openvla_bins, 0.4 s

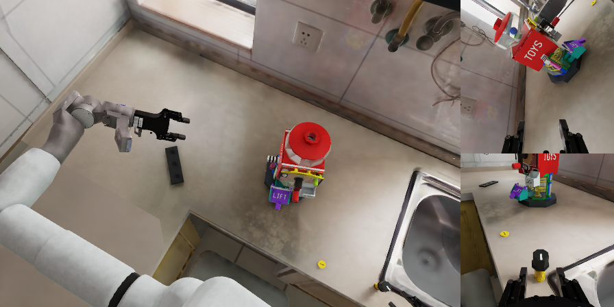R 470 410 862, -54 -63 56, 83 -52 22, 40. L -136 -71 895, 95 19 25, -30 82 49, 47. Camera 1024, 0 -41 -91

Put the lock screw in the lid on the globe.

114 111 143 128 128 124 145 128 128 128 128 128 128 172
